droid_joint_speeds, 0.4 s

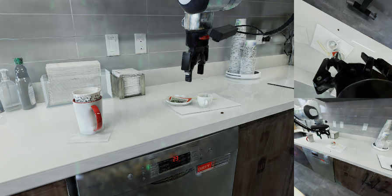R joints 0 2 0 -123 -5 134 -24, 581 -11 144, 13 -7 -99, -45 88 -12, 88. Camera 33 399 286, 88 -36 -30, -39 -92 -4

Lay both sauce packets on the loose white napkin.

[-0.05, 0.42, 0.00, 0.55, 0.08, -0.23, -0.32, 0.00]
